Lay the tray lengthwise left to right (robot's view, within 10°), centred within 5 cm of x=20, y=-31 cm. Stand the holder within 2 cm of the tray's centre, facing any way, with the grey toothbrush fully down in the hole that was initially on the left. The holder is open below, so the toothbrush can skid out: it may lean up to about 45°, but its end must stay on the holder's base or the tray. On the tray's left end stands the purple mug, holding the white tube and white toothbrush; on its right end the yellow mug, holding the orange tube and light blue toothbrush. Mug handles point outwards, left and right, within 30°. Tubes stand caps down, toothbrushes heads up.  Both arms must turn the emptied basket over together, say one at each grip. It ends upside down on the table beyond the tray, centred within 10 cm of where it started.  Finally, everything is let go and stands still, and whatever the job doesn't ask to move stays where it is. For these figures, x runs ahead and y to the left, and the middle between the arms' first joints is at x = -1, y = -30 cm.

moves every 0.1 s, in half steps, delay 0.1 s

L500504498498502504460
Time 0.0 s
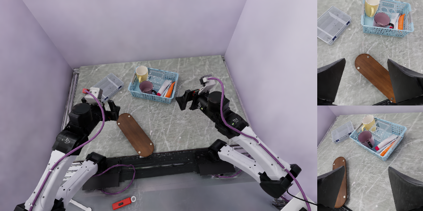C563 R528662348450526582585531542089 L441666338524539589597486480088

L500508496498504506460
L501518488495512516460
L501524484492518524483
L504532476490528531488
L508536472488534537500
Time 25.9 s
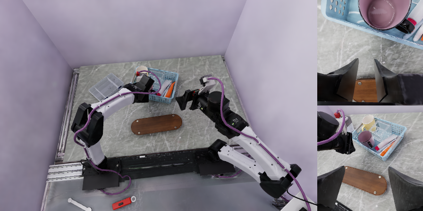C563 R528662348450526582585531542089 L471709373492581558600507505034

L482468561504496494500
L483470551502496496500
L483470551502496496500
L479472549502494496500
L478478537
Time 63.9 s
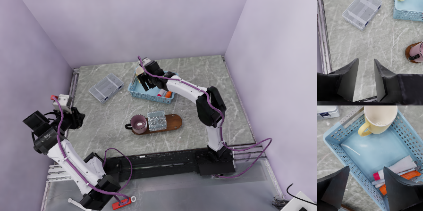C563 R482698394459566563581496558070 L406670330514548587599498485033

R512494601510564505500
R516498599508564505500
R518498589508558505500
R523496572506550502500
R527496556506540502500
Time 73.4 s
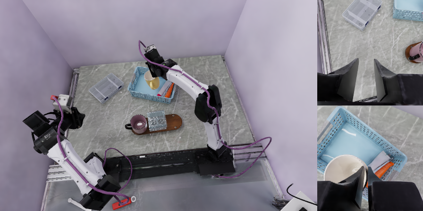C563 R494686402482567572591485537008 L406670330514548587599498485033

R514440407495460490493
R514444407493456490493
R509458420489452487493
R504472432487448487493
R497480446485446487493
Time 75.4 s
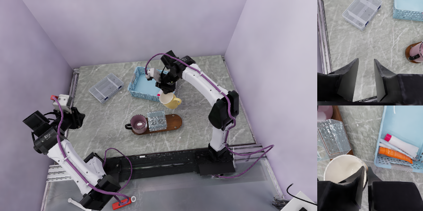C563 R505687367450587504505499600008 L406670330514548587599498485033

R498482432483446539493
R498480432485448543493
R496478430487452549493
R496476430487454553493
R496472430488458557493
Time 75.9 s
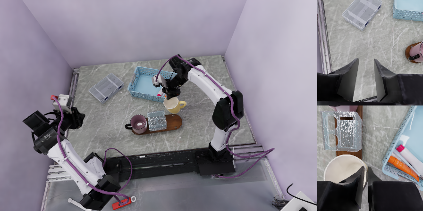C563 R508690359439578484479504598008 L406670330514548587599498485033

R494470433490462559493
R498478440490472556493
R497484448491478550493
R494494462491488540493
R488504473492492534493
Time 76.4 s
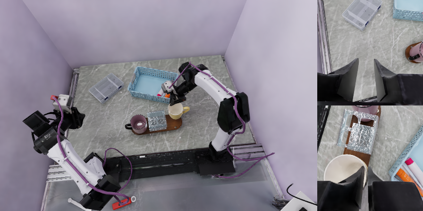C563 R512694352428564471462500593008 L406670330514548587599498485033

R483508481490496527493
R481506487490498523493
R479496489491498521493
R479494489489500519493
R481494487487500519493
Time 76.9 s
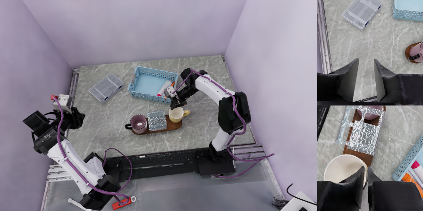C563 R513700350426561470460497592008 L406670330514548587599498485033

R481496485485500519493
R481490485485500517493
R481490485483500517493
R483494483483500515493
R485498483481500515493
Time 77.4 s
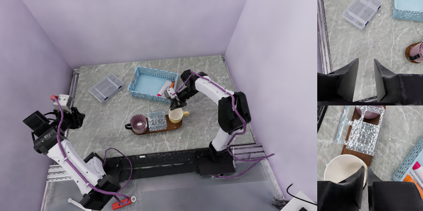C563 R513703350426560470460496592008 L406670330514548587599498485033

R487500481481500513493
R489502479481500511493
R487502479481500511493
R487502479481500509493
R489504481481500509493
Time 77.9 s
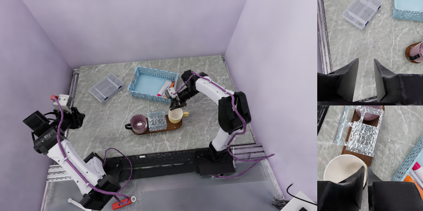C563 R513703350424557470461496592008 L406670330514548587599498485033

R489502481484498507493
R489502481484498507493
R491504481484498507493
R491502481484498507493
R491502483486498505493
R495502488490500503493
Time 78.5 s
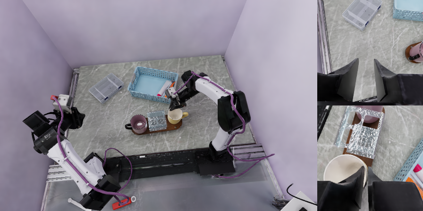C563 R512703349422554469461498592008 L406670330514548587599498485033

R497502490492500501493
R499502490492500501493
R499502490494498500493
R501502492
R502502494
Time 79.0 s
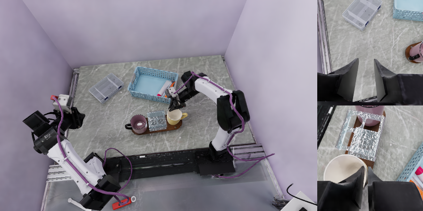C563 R511703348421552467461500592008 L406670330514548587599498485033

R502502496
R502502496
R502502498
hold
hold
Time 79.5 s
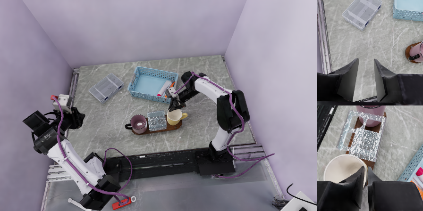C563 R511703348421551466461500592008 L406670330514548587599498485033

hold
hold
R502502502
R504502504
R504502504
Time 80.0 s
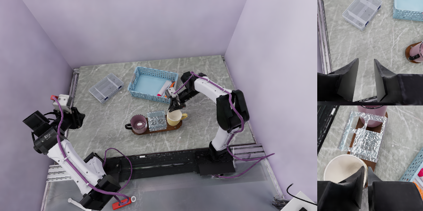C563 R511703347421551465460501592008 L406670330514548587599498485033

R504502504
R502502504502502498527
R502502504502502498527
R502500504502502498524
R500496506
R498494506
R496494506
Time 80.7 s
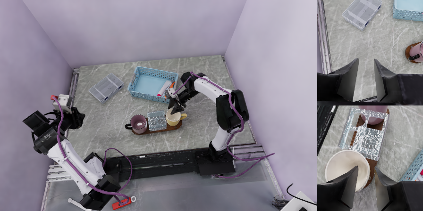C563 R512704347423553465460503592034 L406670330514548587599498485033

R496494506
R496494506
R498494504
R498492502
R500492498500500502500
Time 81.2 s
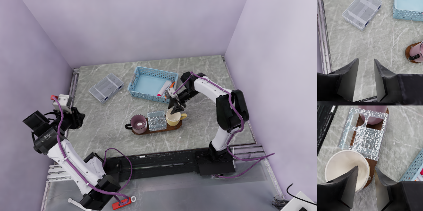C563 R512704347423553465461503592034 L406670330514548587599498485033

R505484492498498500500
R507476488496498500500
R511462489496498498500
R512448493496498498500
R516434505498502496500
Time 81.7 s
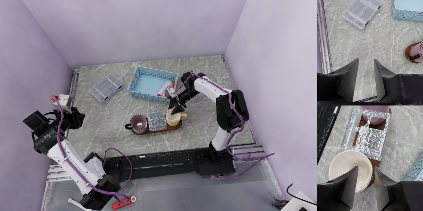C563 R512703346424553464461506592034 L406670330514548587599498485033

R519428513499506490500
R523442519495512482500
R526456528492520473500
R526476532486526463500
R526492536481532457500
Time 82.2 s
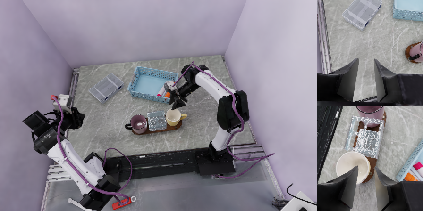C563 R513693350425557466465509593034 L406670330514548587599498485033

R524504540477536452500
R524516540475538450500
R522518537475540452500
R520516535479538455500
R516512533481540455500
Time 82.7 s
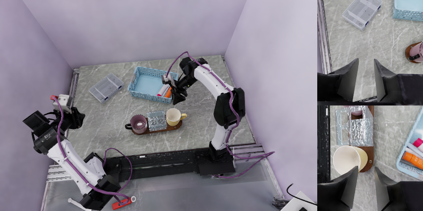C563 R516693357434571474489525596034 L406670330514548587599498485033

R516512535483542455500
R516512537485544457500
R516512539487546457500
R516512539489548459500
R516510537490546461500
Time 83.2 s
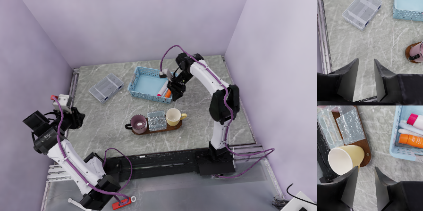C563 R518694364446582482519533592034 L406670330514548587599498485033

R516512537492548463500
R516510539494550464500
R513512543496552464500
R513510545498554466500
R513510545502554468500
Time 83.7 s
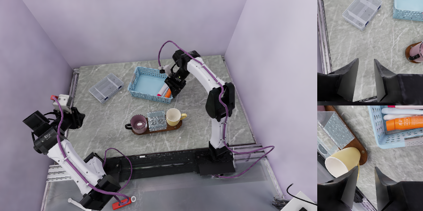C563 R519696370458590491550531581034 L406670330514548587599498485033

R513510543502552470500
R513510547506554470500
R509508553508554472500
R511510553510556473500
R511508555514558475500
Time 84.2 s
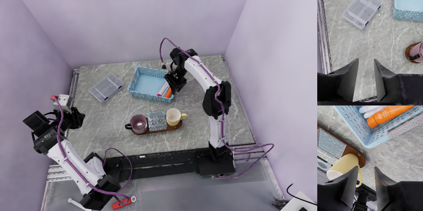C563 R521698376472596500576522561034 L406670330514548587599498485033

R511508555515556477500
R508508557517556479500
R506506561519556481500
R506506563521558483500
R506506561523556483500
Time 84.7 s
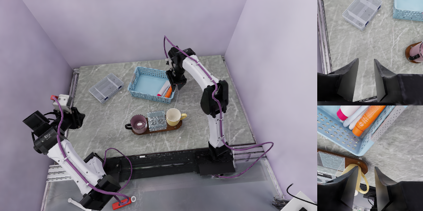C563 R522699381485598510593511534034 L406670330514548587599498485033

R508504561525556486500
R508504563527556486500
R506502563527554488500
R506502557525544490500
R505502552525538492500
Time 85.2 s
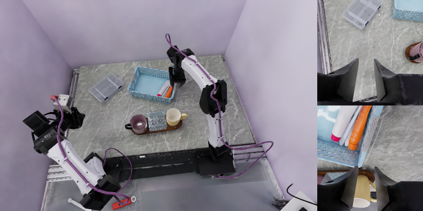C563 R523701387496598521600503504034 L406670330514548587599498485033

R505500548525534492500
R505500546523534491500
R508502539519528491500
R508504537519526491500
R508508537519526491500
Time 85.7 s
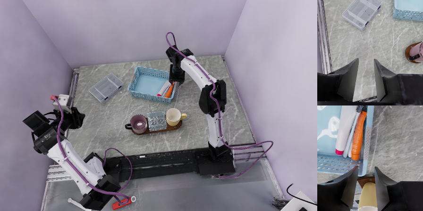C563 R523701391502596528599502486034 L406670330514548587599498485033

R508508533517520491500
R508512525513516491500
R509510521509510491500
R509508519509506491500
R507508516507504490500
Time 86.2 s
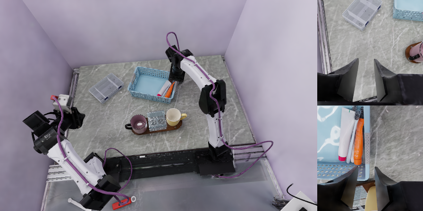C563 R523701393505595532597503477034 L406670330514548587599498485033

R507508516507504490500
R507508514507502490500
R505504512504502494500
R503496510
R502494506
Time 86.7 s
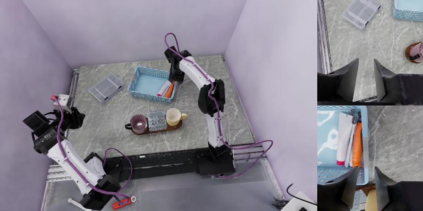C563 R524703395509594533597499476034 L406670330514548587599498485033

R500494504
R498494502
R498492502
R498494500
R500496500
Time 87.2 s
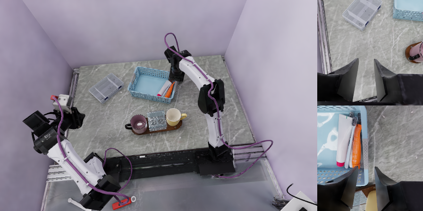C563 R524703396510593534597499475034 L406670330514548587599498485033

hold
R502500496
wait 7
R498502504502500500500
R493504512506500502500
R491520517506498502500
R489536521506498502500
R493550520
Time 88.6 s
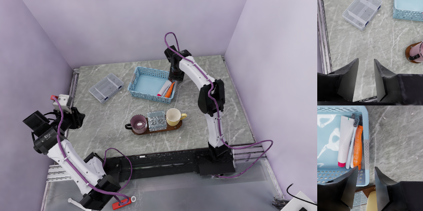C563 R524703396509593536597500475034 L406670330514548587599498485033

R495556516
R497554514
R497546514502498500500
R497540514
R499538512500498500500
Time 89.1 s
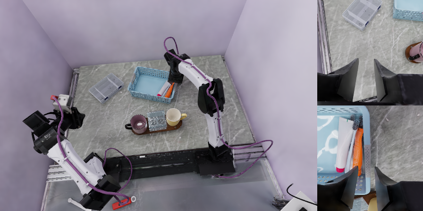C563 R523709397509593536597500475034 L406670330514548587599498485033

R499536508
R502538504496498498500
R504538500
R504534500
R504528502
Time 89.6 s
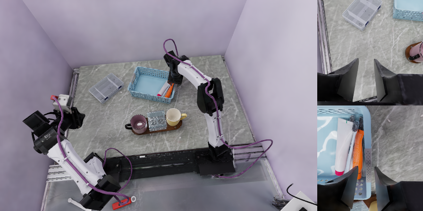C563 R523713398509593535597499475034 L406670330514548587599498485033

R502520504
R502518506
R502518504
R502518504
R502516502
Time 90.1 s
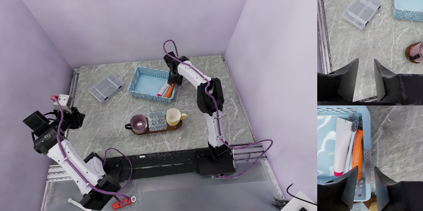C563 R523714397509593535597499475034 L406670330514548587599498485033

R504514502
R504506502
hold
hold
hold
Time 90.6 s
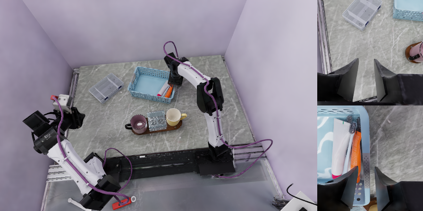C563 R524716398510593535597499476034 L406670330514548587599498485033

hold
hold
hold
R498498500500500500466
R498498500500500500466
R498498500500500500478
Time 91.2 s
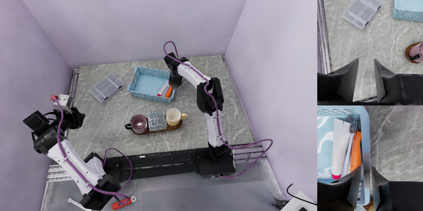C563 R524716398510593535597499476017 L406670330514548587599498485033

R498498500500500500490
R498498500500500500490
R498498500500500500490
R498498502500496500490
R498496504502494502490
R506496506502486502490
R512496507504478502490
R530496506502472500490
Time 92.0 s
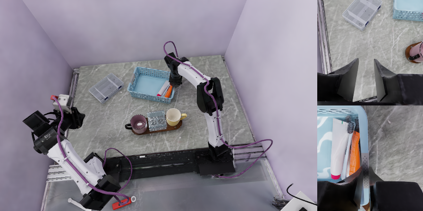C563 R524716398509593535598499478011 L406670330514548587599498485033

R548496503502466500490
R564496498502464498490
R574496495500464498490
R563496494500474496490
R557496492500476496490
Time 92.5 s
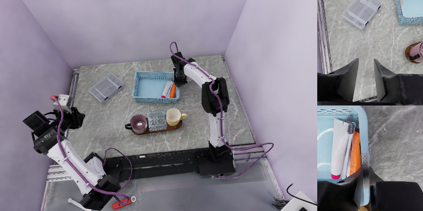C563 R531716399501593536600501496011 L406670330514548587599498485033

R549496491500478498490
R549496487500478498490
R543496487498484496490
R541496487498490496490
R535496486498492496490
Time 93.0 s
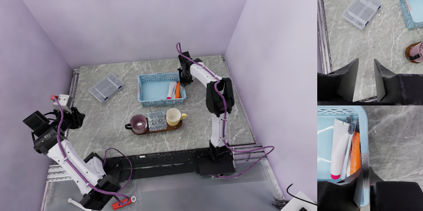C563 R537716400496593537600501507011 L406670330514548587599498485033

R535496484498492496490
R539496484498494496490
R537496484498496496490
R537498484
R537498484
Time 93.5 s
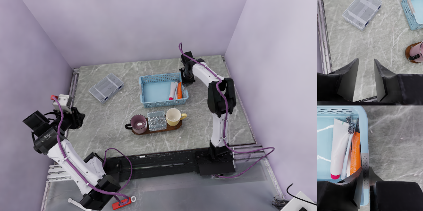C563 R540716399495593537599501511011 L406670330514548587599498485033

R533498484
R529498486
R525496486
R521496485
R521496485
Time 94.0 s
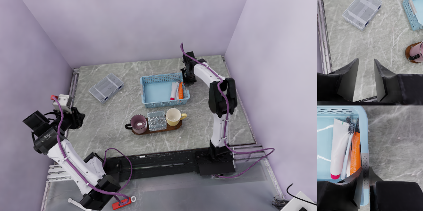C563 R542716399495593536599501511011 L406670330514548587599498485033

R521498485
R519498487
R515498491
R506496494
R502496496
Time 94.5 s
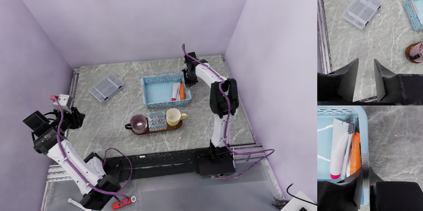C563 R544716398495593536599501511011 L406670330514548587599498485033

R502498496
R502496496
R502498496
R502496496
R502496496
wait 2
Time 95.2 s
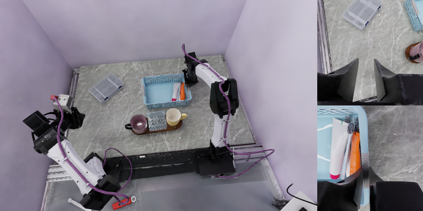C563 R545716397496593536599500511011 L406670330514548587599498485033

hold
R498498502
R496498504
R496498504
R496498504502500502526
R496498504502500502526
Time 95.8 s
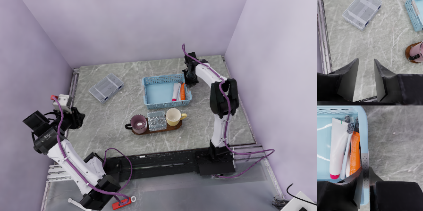C563 R545716397497594535599499511012 L406670330514548587599498485033

R496498504502500502524
R494496508
R493498510
R493498510
R493498510
R494498506502500502500
R496500504
R500490494496502500500
R505482484492502499500
R505462484493512492500
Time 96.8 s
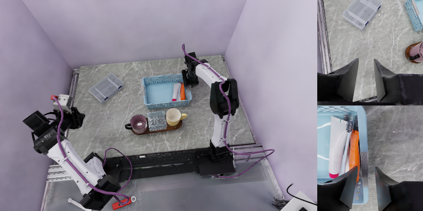C563 R546716396498594534599499511036 L406670330514548587599498485033

R505440490495522486500
R482436507502532472500
R457450511504536462500
R431490510505534458500
R424536505503534456500
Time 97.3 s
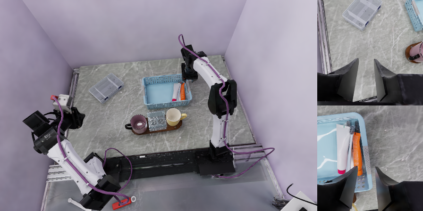C563 R542702399510592539599490499036 L406670330514548587599498485033

R450556499499532460500
R462558500502528464500
R472546504506522468500
R472540504510518473500
R468540504508514476500
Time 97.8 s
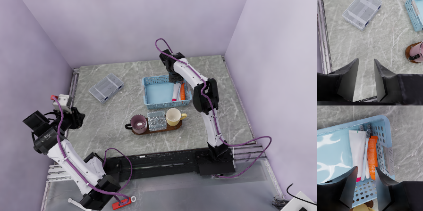C563 R528708400529587540596473488036 L406670330514548587599498485033

R474540498505510478500
R482538501501508482500
R490534499501506484500
R490530501501504488500
R490530499499504488500
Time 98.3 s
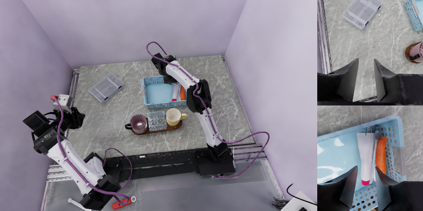C563 R522711401535583542594468485036 L406670330514548587599498485033

R486532499499502488500
R484534499499502488500
R488536493499502488500
R494532494497502488500
R498526496499502490500
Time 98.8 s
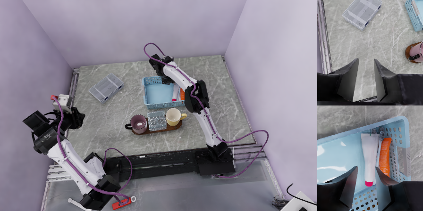C563 R519713402536583543593467485036 L406670330514548587599498485033

R502526498499504490500
R502526496499504490500
R502526496499504490500
R502526496497502490500
R502524496497502492500
